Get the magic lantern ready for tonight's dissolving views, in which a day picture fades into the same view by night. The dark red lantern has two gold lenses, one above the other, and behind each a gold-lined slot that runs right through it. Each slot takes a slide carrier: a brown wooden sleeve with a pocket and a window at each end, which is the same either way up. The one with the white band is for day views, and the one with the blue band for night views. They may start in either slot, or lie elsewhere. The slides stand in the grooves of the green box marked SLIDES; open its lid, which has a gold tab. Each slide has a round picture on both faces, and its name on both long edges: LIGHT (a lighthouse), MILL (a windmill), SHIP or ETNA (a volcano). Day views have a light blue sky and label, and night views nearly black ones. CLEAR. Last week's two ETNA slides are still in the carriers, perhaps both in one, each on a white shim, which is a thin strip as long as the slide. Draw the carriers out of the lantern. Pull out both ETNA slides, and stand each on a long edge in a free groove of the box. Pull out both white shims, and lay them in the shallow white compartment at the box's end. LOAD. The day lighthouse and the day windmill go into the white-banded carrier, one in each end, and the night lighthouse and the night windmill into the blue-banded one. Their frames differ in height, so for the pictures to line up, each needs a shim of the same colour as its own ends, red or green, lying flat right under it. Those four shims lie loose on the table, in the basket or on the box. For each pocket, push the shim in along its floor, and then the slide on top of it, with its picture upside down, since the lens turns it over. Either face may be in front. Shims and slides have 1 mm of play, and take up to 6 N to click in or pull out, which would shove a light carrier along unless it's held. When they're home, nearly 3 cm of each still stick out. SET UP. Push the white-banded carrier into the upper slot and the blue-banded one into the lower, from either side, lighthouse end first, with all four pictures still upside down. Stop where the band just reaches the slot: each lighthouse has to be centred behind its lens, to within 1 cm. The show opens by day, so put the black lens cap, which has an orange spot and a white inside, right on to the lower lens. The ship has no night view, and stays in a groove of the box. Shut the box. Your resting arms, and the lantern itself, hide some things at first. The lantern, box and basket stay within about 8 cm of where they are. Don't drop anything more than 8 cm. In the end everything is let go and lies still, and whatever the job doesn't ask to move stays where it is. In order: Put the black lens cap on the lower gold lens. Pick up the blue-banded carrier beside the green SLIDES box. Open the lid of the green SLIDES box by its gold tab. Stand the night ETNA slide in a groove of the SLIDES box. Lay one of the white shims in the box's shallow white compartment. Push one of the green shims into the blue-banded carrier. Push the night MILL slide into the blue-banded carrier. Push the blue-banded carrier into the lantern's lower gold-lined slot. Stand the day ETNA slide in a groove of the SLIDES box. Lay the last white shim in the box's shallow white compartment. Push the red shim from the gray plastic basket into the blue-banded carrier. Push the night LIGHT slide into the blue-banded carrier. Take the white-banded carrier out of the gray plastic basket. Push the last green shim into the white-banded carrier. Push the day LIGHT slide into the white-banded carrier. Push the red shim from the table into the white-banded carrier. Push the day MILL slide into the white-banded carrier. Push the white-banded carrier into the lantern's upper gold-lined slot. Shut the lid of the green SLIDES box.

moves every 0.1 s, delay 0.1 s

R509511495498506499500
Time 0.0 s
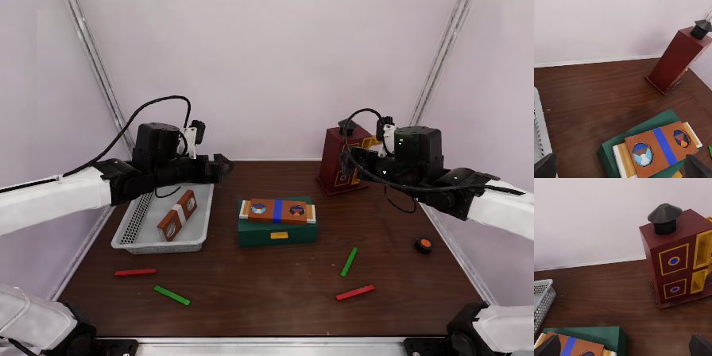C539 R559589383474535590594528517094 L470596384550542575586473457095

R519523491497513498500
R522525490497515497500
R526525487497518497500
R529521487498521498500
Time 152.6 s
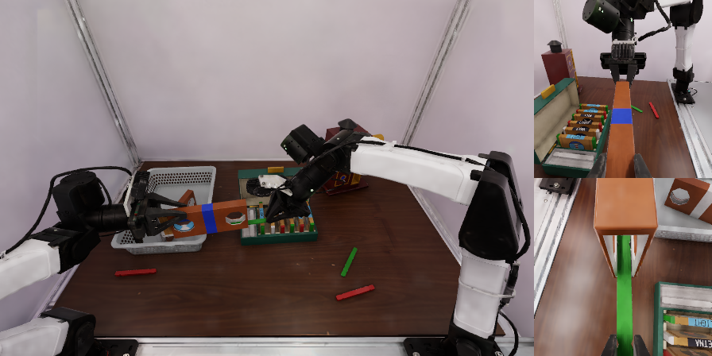C539 R501613352437576488481499598011 L459597344598505519519502402021

R490501501
R490501500
R489500500
R488500501
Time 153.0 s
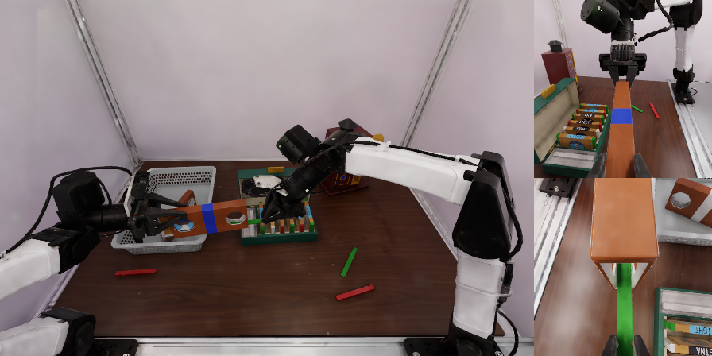C539 R498613352436576488481500598011 L459597344598505520520502402021

R491500501
R493499501501500502490
R493498500
R490497500501499503490 L500498500
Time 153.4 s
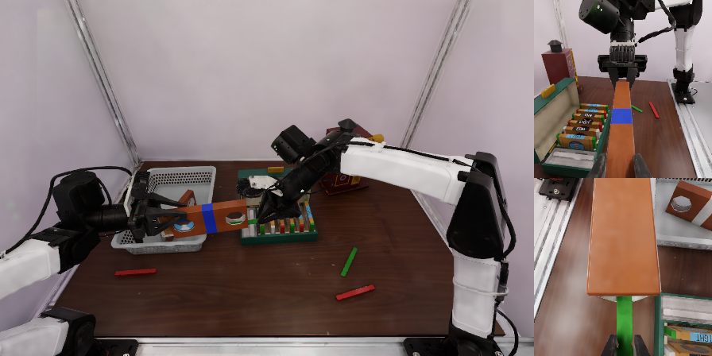C539 R496613351436576488481500598011 L459597344598505520520502402021

R488496499501499504490 L501498500
R487495499501499505490 L501498500
R487494499501498505490 L500498500
R485494498502498506490 L500497501
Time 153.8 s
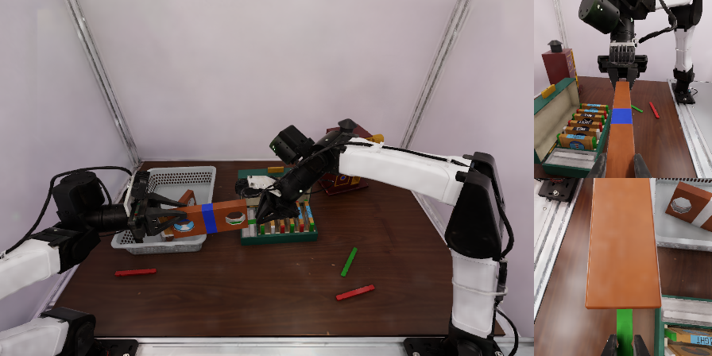C539 R495613351436576488481500598011 L459597344598505520520502402021

R482493497502497506490 L500497501501500499490
R481492496502497506490 L501497499
R480492496502497507490 L500497500
R481493495501497506490
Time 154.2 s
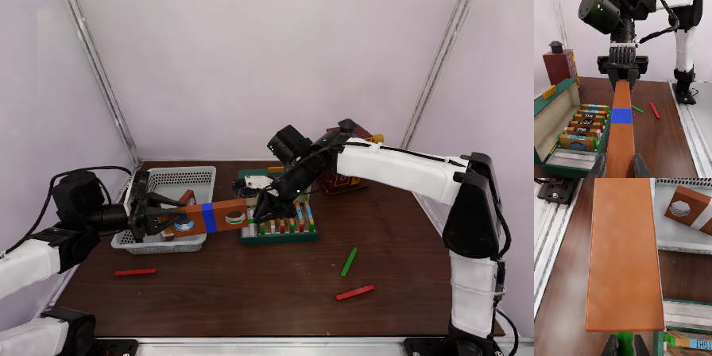C539 R493612351435575488481499598011 L459597344598505520520503402021

R483495495501497505490
R487496495500497504490
R487497496500497504490
R487497495501497504490
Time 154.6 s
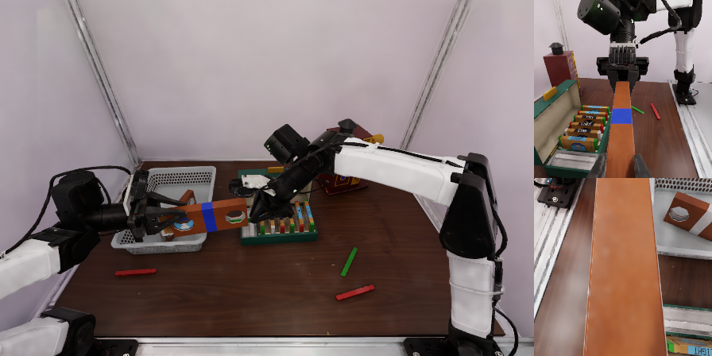C539 R492612351435575488481498598011 L459597344598504520520503402021

R487497495501497505490
R487497495501497505490
R487497495501497505490
R488497495501497505490
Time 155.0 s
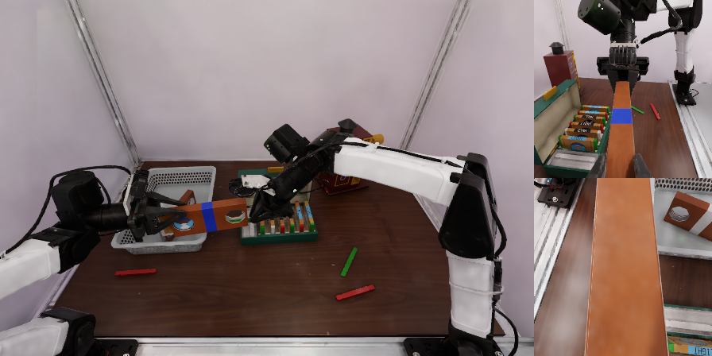C539 R492612351435575489481498598011 L459597345598504520520502402021

R488497495501497505490
R495502498500499501490 L500501500
R503507500499501497490 L499502500500500501490
R502506500499500498521 L499502500
R500504500500500499521
R500504500500500499520
R501502501
R502500503
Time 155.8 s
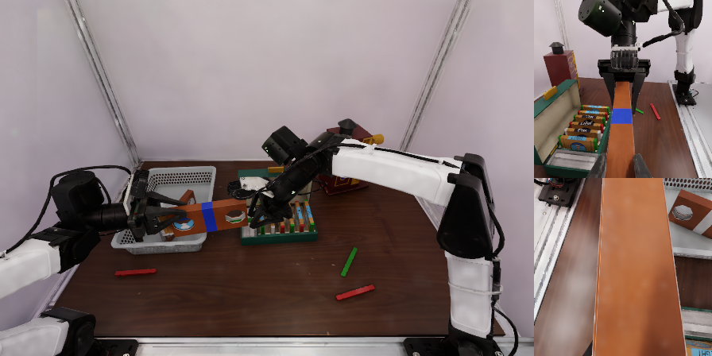C539 R491613350436576488480499598032 L459597345598504520520502402021

R503500503
R503500503
R503500503
R513500505
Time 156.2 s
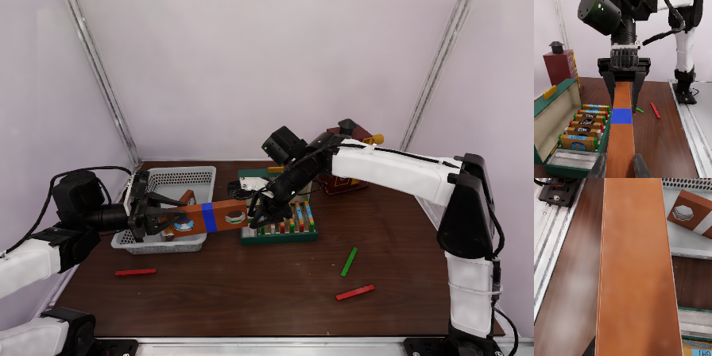C539 R491613350436576488480499598032 L458597345598505520520502402021

R524500507
R532499515503507503500 L500498500
R537494522506513508500 L500497500
R531489519509519511500 L498497508500492499490
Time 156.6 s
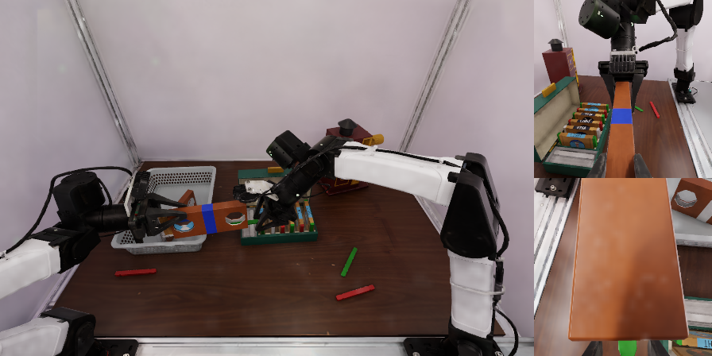C539 R498618352438577489484501599032 L458598344598506520520502402021

R520486515510524513500 L495497516500484499490
R511489513511526513500 L492498523500477499490
R507495513510528513500 L489501529499472499490
R505497513510528513500 L490505526497474498490
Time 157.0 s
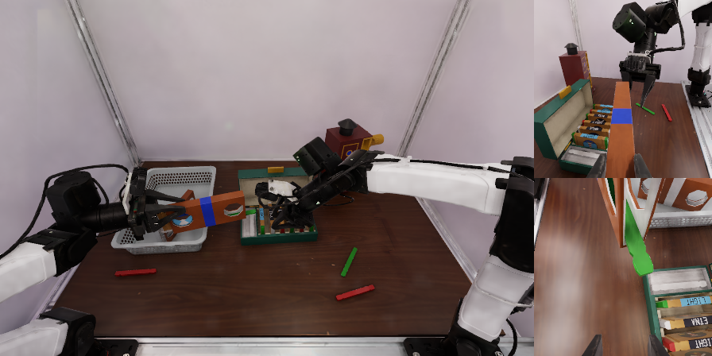C539 R506619354432572509507493600032 L457595348594504533533506406021

R505496514510529514500 L491508522496476498490
R506493516511530515500 L493508517496482498490
R508492516511531515500 L494507512497487498490
R509491516511531515500 L495509510496491499490
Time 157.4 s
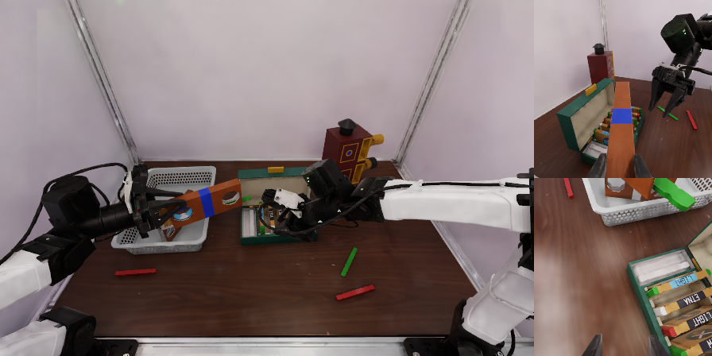C539 R508624354432567530531489595032 L456595352588504547547506412021

R510491516511531515500 L496510508496494499490
R512492516511532515500 L497509505496495499490
R514492516511532515500 L498509504497496499490
R515492515511532516500 L498507503497497499490
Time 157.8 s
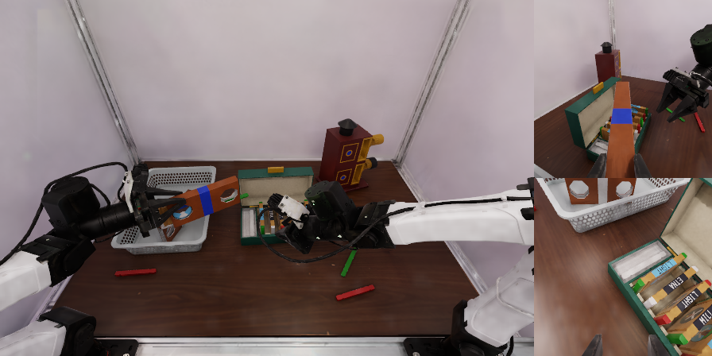C539 R510627355438559551554485583032 L455596353586505551551504414021

R517492515511532516500 L499503502
R518493514511533516500 L499498502
R519496514510533515500 L500497501
R519502513509533513500 L500497500
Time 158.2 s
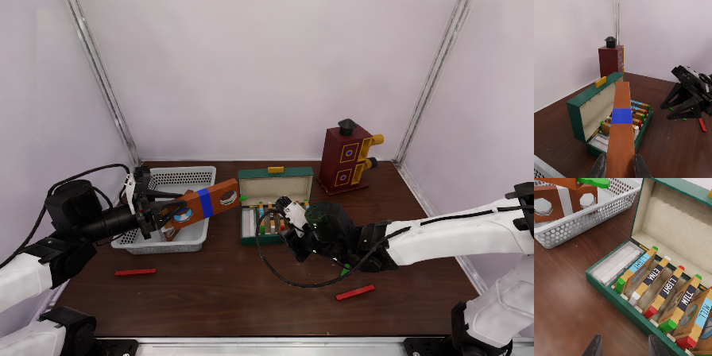C539 R513627357447548570574486566032 L455598354585506552552501415021

R522507512509533512500 L500498500
R524509510509533511500
R526509509509533511500
R526508508509533511500
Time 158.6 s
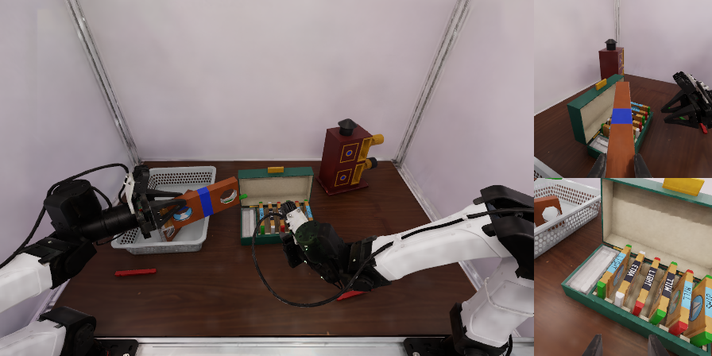C539 R515632358463540584589488544032 L455597354585505552552502415021

R526507508509533512500
R521508510509530511500
R515506512509528510500
R510502516508521509500
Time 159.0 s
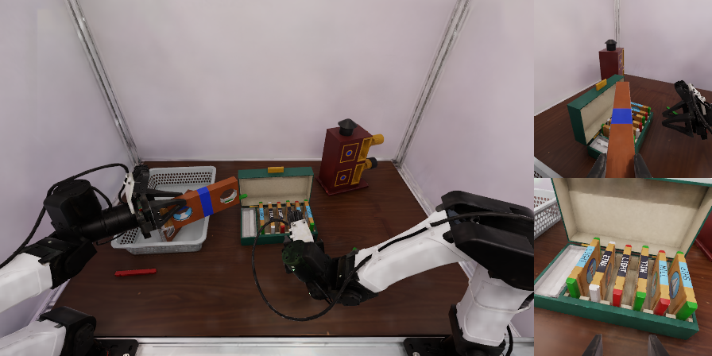C539 R519638359483534593598492521032 L455597354585505552552502415021

R510500517507515506500
R511499516505510504500
R510498516505508503500
R509497516504507502500
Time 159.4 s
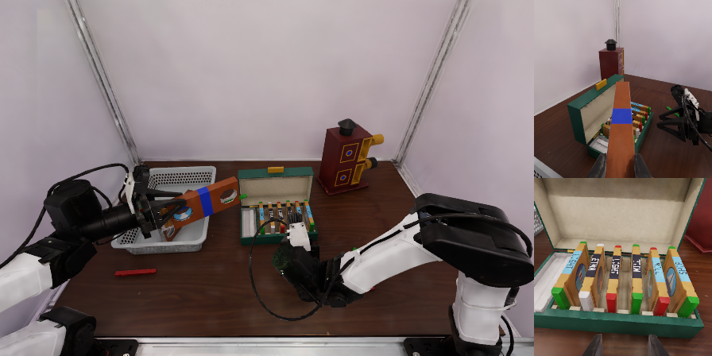C539 R519640362489531595599496513032 L455597354585505552552502415021

R508498516504506502500
R507497515504505501500
R506498515504505500500
R506498512503504500500
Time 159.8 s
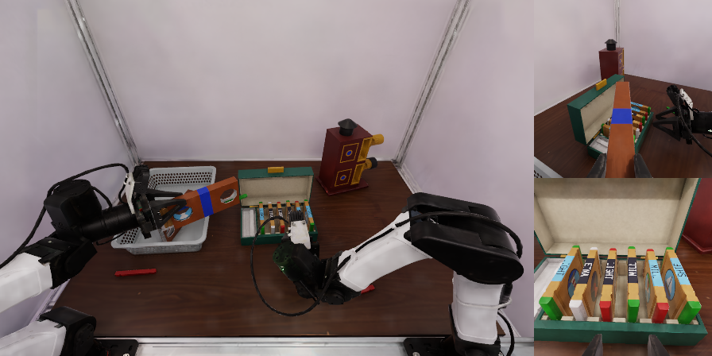C539 R520641365490529595599498511032 L455597354585505552552502415021

R505497510503504500500
R506495507502503500500
R506495507502503499500
R506496506502503499500
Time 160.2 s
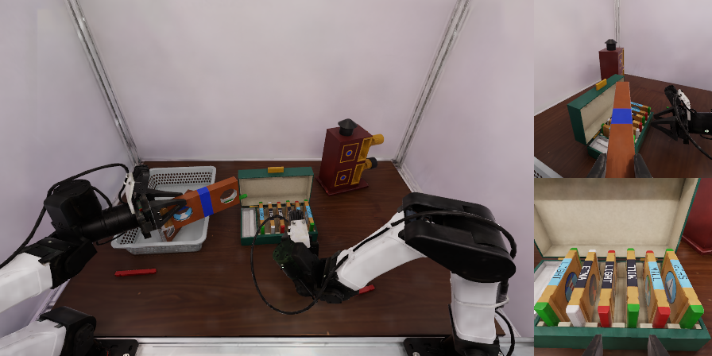C539 R520641366491529595599498510032 L455597354585505552552502415021

R506496506502503499500
R505496505502503499500
R504497503
R503497502
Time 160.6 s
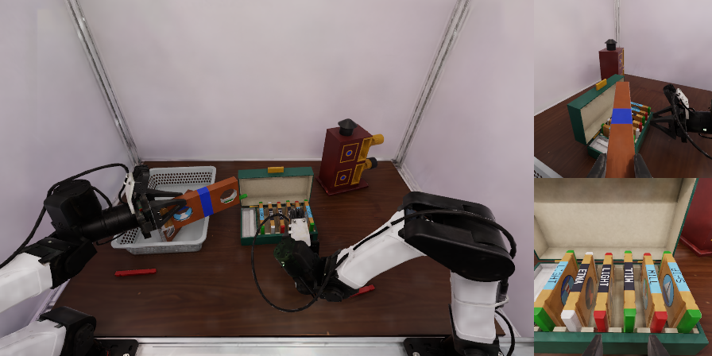C539 R520641367492528596600498509032 L455597354585505552552502415021

R503498501
R502499501
hold
hold
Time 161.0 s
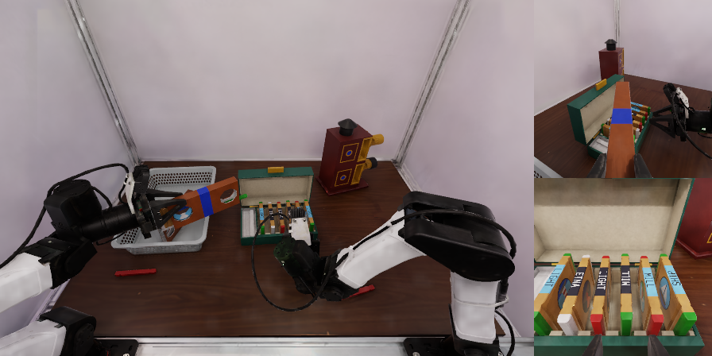C539 R521640367494527596600497507032 L455597354585505552552502415021

hold
hold
R498503507500499501500
R496505514500498502500
R496508518500498501495
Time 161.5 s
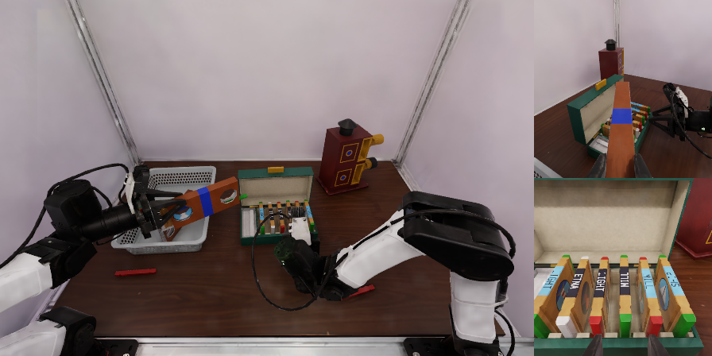C539 R522641369495526596600497506032 L455597354585505552552502415021

R494510517500497501495
R491508512499496502500
R491507509499495502500
R492506507499495502500
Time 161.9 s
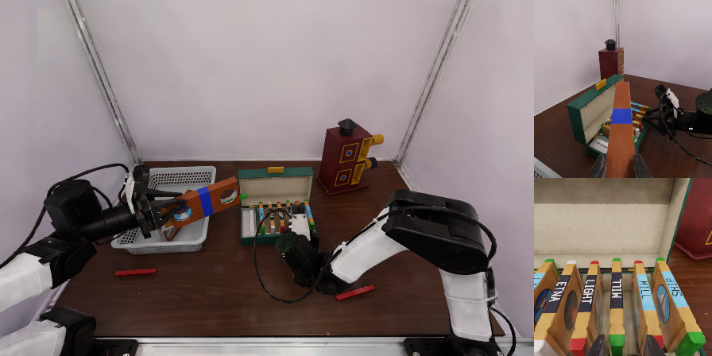C539 R522643374497525597600497504028 L455597354585505552552502415021

R493506507499496501500
R494507506498496501500
R494507506498496500500
R494506505498496501500
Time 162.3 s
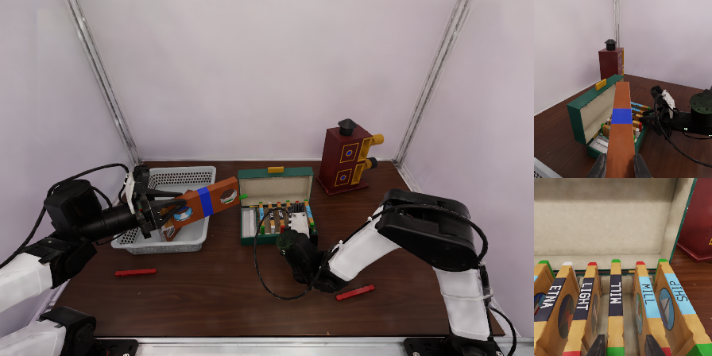C539 R523645376497525597600497504028 L455597354585505552552502415021

R494505502498496501500
R494505500498496500500
R494504499498496500500
R494504499498497500500
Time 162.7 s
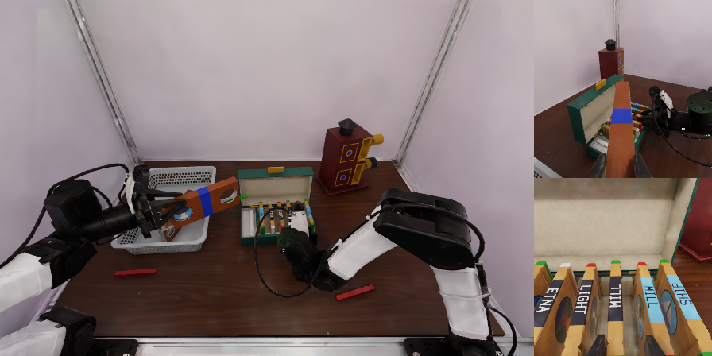C539 R522645377497525597600497504028 L455597354585505552552502415021

R494504499498497500500
R495503499498497500500
R497503499498497500500
R499503499
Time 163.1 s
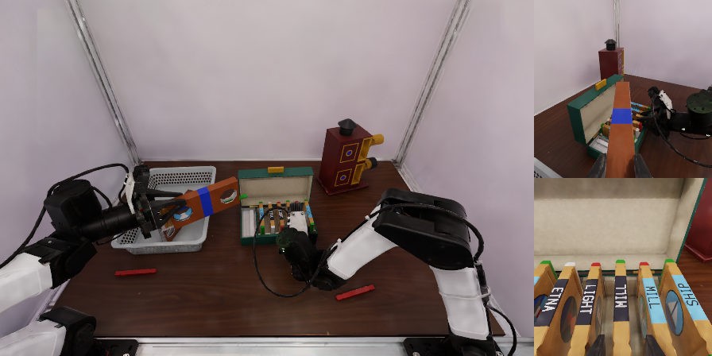C539 R521645377494526596600498506028 L455597354585505552552502415021

R500502499
R502502499
R502501499
R502500499
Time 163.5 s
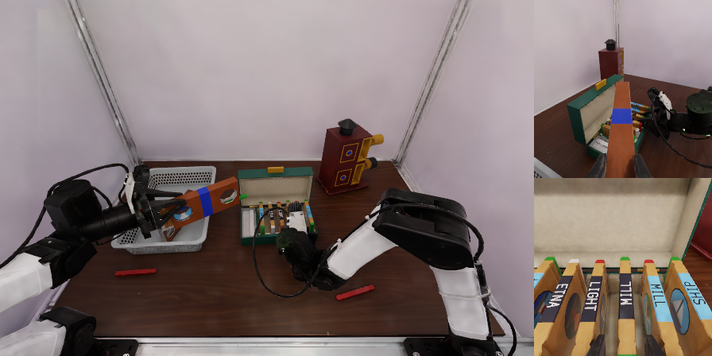C539 R520646377493527596600498508028 L455597354585505552552502415021

R502500499
R502500499
R502499499
R502499500
R502499500
R502499499
R502499499
hold
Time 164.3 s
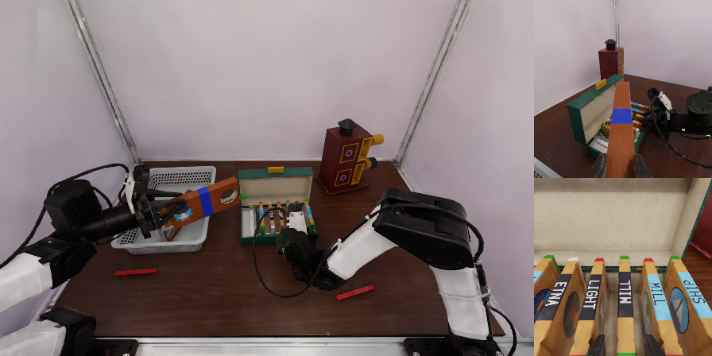C539 R521647377493528596600497508028 L455597354585505552552502415021

R501498500
R500497500
R500497501
R500497501
R500497500
R500497501501501501473
R500497501501501501473
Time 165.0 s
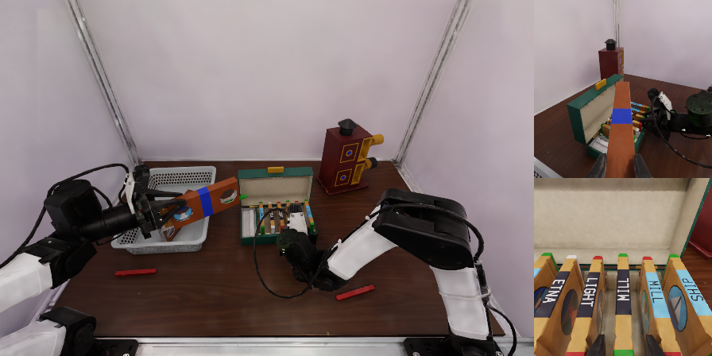C539 R521647377493528596600497508014 L455597354585505552552502415021

R500498501501501501487
R500498501501501501489
R500498500501501501490
R500497501501501501490
R500495500503501501490
R500493499505501501490
R500493499505501501490
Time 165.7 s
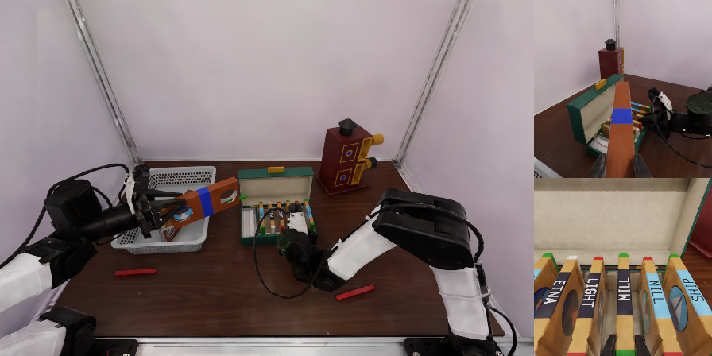C539 R521646377493527596600498508012 L455597354585505552552502415021

R501495499504501500490
R501496500503501500490
R501497500
R501497500
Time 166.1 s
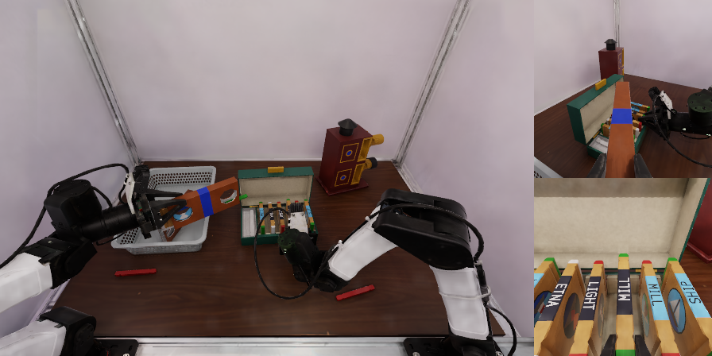C539 R521646377493526596600498508012 L455597354585505552552502415021

R501497500
R502495500
R502493500501501499490
R502491500
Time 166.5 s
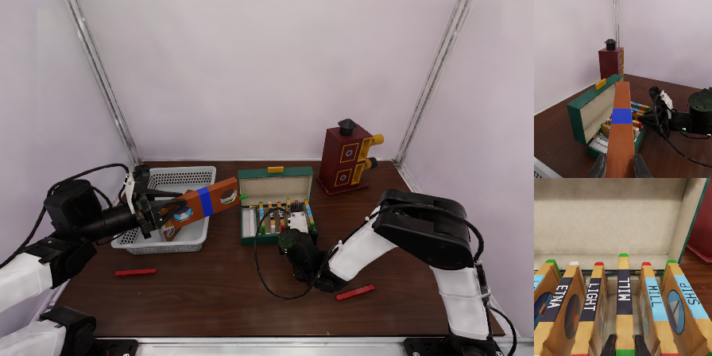C539 R521645377493525597600497508012 L455597354585505552552502415021

R502489500
R502488500
R502486500
R502486500
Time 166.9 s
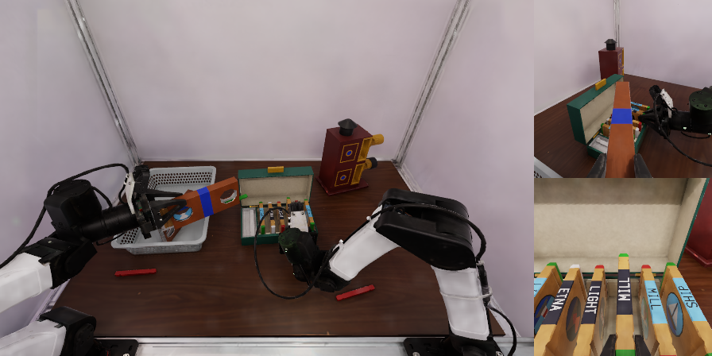C539 R521643377493524597600498508012 L455597354585505552552502415021

R501488499
R501488499
R501488499
R501490500
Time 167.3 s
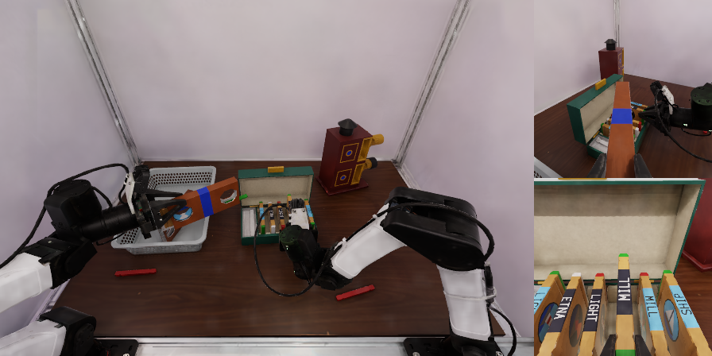C539 R522640377494523597600498507012 L455597354585505552552502415021

R499490500
R497491500
R496491499498498499490
R495492500
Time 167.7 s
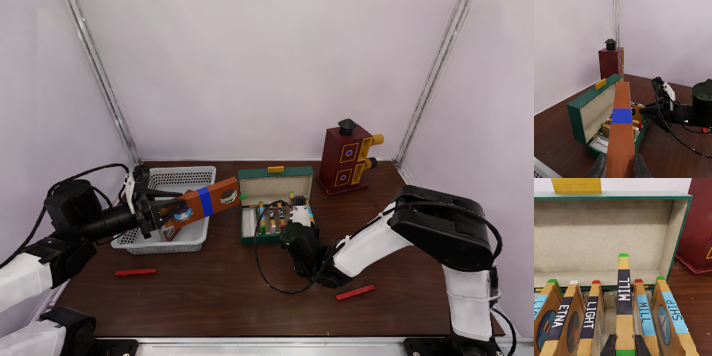C539 R523638377496522597600498505012 L455597354585505552552502415021

R494494500
R494497500
R494498500498498499490
R494498500
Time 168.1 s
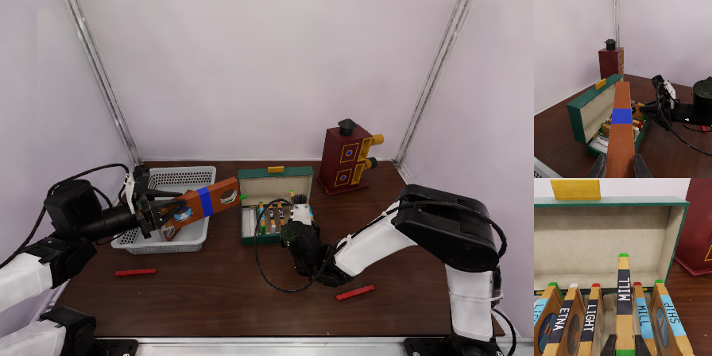C539 R523637377496522597600498505012 L455597354585505552552502415021

R494498500
R494497500
R494497500
R495498500
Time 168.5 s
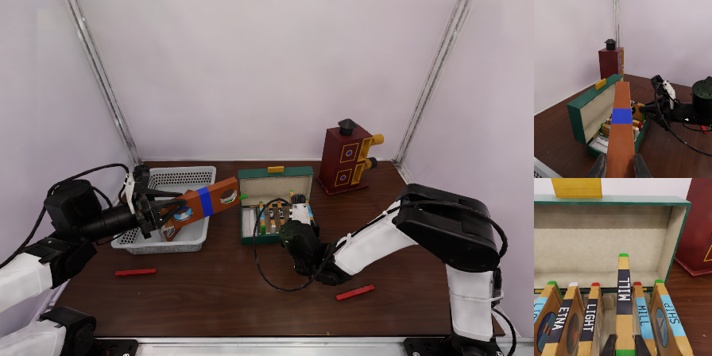C539 R522636377496523597600496505012 L455597354585505552552502415021

R495500499
R496502499
R497501499
R498501500
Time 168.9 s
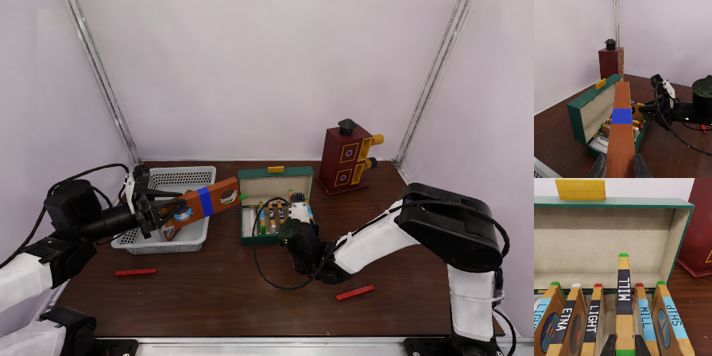C539 R522636377495524597600496506012 L455597354585505552552502415021

R498500500
hold
hold
hold
